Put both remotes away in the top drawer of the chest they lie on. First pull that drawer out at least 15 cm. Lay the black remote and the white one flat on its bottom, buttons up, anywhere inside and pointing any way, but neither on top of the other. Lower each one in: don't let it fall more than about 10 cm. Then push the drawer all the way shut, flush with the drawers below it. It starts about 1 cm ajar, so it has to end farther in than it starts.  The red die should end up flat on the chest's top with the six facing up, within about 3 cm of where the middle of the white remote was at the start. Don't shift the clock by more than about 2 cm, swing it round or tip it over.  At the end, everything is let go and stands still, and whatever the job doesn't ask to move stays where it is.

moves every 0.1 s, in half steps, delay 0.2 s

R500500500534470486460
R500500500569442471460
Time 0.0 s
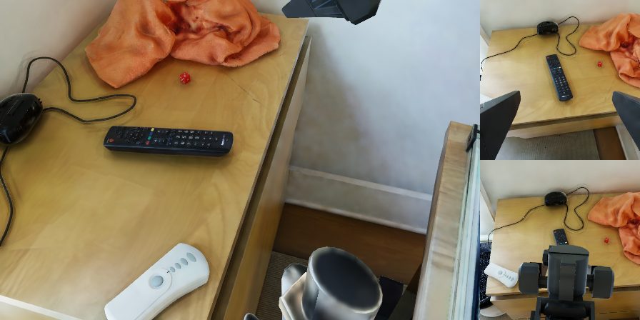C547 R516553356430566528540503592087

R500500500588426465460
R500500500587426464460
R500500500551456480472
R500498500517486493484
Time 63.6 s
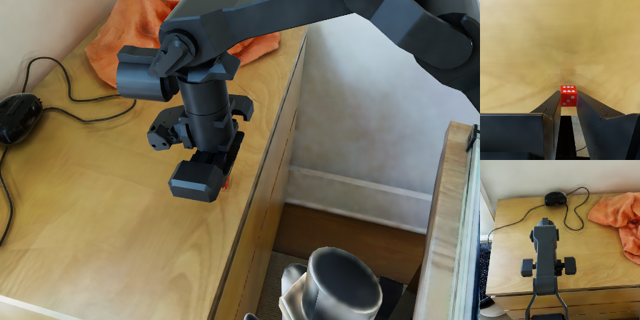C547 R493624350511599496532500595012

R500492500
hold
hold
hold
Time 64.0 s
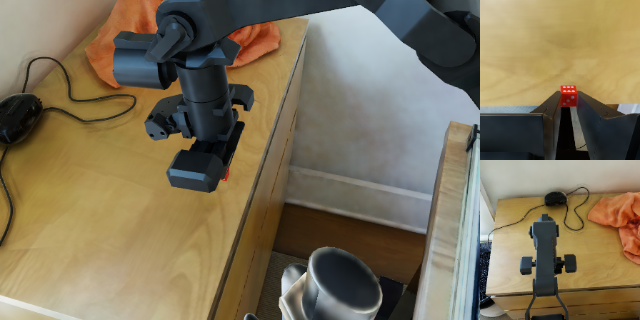C547 R493620350511599496532500595012

R495500488503496508490
R491502479505494516490
R489502474505492521490
R488500476505494521490
R489502474505494521490
R489502474505494521490
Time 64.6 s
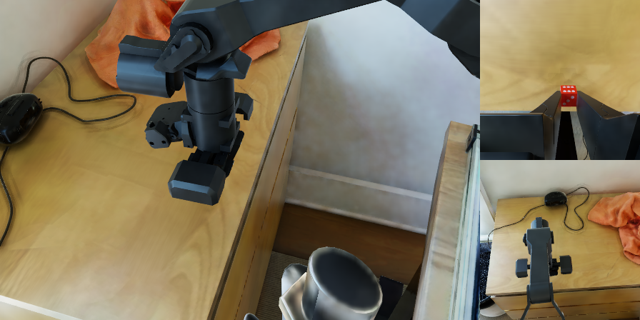C547 R491621346501600499528501596012

R489500474505492521490
R489500474505492521490
R489500474504494522490
R488500476504494522490
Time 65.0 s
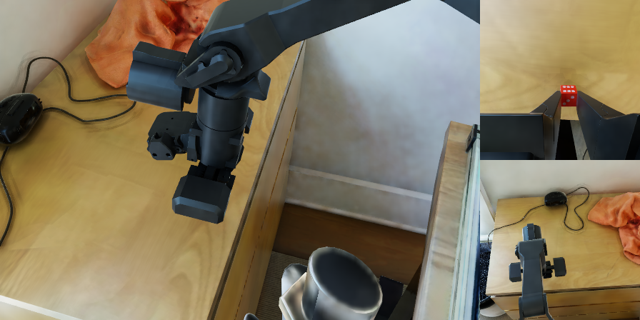C547 R489621341486599502523501597012

R491502475503494520490
R489502474503494520490
R489500474502494522490
R488500476504494522490
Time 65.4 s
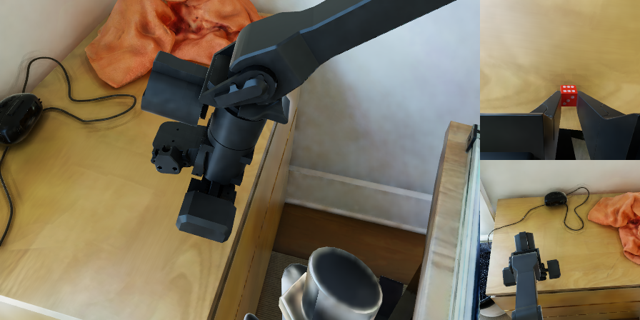C547 R487621335472596503518502598012

R489500474502494522490
R489500474502492522490
R489500474502492522490
R489500474502494522490
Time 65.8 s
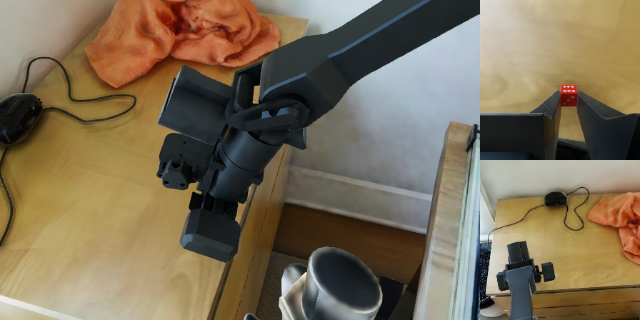C547 R485621330458590504513502599012

R489500474503494520490
R489500474502494522490
R489500474502494522490
R489500474500494521490
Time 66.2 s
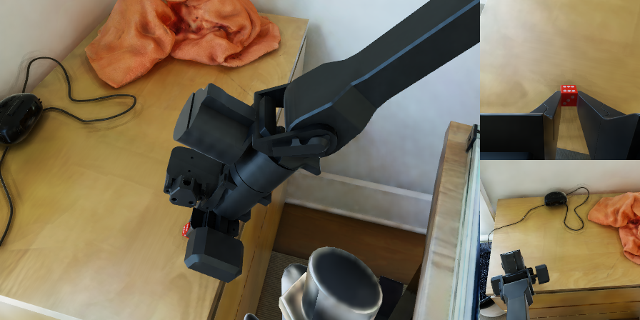C547 R483621325445583503508502600012

R489498474500492521490
R489500474500492522490
R489498474500494522490
R490500472500494521490
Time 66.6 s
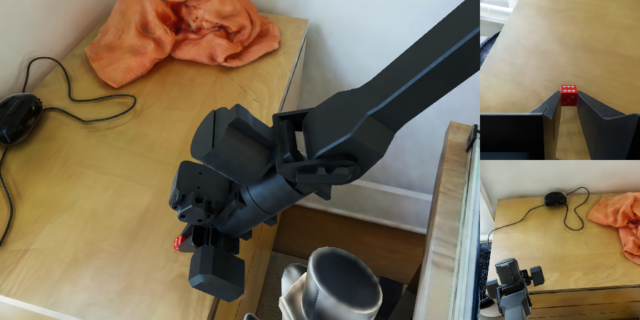C547 R481621320433574501504502600012

R489500474500494521490
R489500474500494522490
R489500474500494522490
R492500473500494522490
